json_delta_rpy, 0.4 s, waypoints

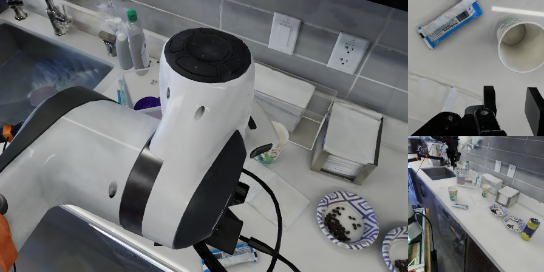R 320 200 328, 5 8 -100, -38 92 5, 28. Camera 156 31 851, 40 40 -83, 71 -71 0

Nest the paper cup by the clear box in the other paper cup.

{"arm": {"position": {"x": -26.5, "y": 40.9, "z": -85.1}, "rotation": {"roll": -7.2, "pitch": -2.4, "yaw": 29.8}}}
